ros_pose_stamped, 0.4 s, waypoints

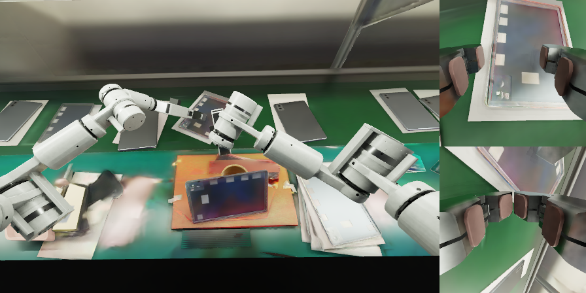R 703 -6 28, 72 0 -69, 69 14 72, 14. L 779 127 33, 56 -39 -73, -47 -87 11, 102. Base. Head 0 54. Camera 63 -1 748, 59 0 -81, -1 -100 -1
right_pose: {position: {x: 0.7028, y: -0.0057, z: 0.0285}, orientation: {x: 0.605, y: 0.693, z: 0.257, w: 0.297}}
right_gripper: {position: 0.0143}
left_pose: {position: {x: 0.7788, y: 0.1268, z: 0.0328}, orientation: {x: 0.907, y: -0.208, z: 0.338, w: 0.139}}
left_gripper: {position: 0.1020}
base: {forward: 0.0000, left: 0.0000, turn_left: 0.000}
head: {pan: 0.000, tilt: 0.947}

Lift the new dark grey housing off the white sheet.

right_pose: {position: {x: 0.7027, y: -0.0056, z: 0.0284}, orientation: {x: 0.604, y: 0.694, z: 0.256, w: 0.296}}
right_gripper: {position: 0.0134}
left_pose: {position: {x: 0.7784, y: 0.1259, z: 0.0308}, orientation: {x: 0.908, y: -0.205, z: 0.338, w: 0.138}}
base: {forward: 0.0000, left: 0.0000, turn_left: 0.001}
head: {pan: 0.000, tilt: 0.944}
